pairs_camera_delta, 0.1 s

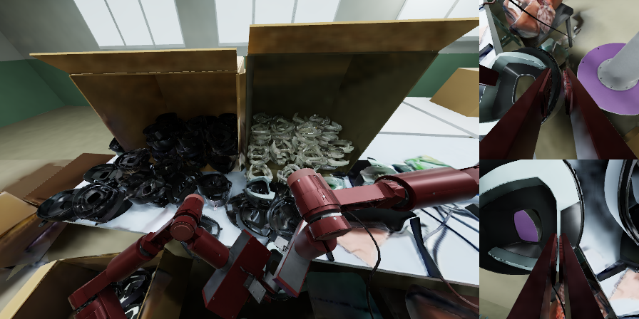R 150 301 407, 7 68 73, 63 -60 50, 1. L 74 355 359, 65 71 27, -62 70 -37, 12. Base. Camera 1305, -2 -74 -67

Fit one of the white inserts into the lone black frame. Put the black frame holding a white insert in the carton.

R: position x=+0 y=+2 z=+2 grip=-1 | L: position x=+0 y=+0 z=+0 rotation rx=-0.1 ry=-0.1 rz=+0.0 grip=-12 | base forward=+0 left=+0 turn_left=+0.0
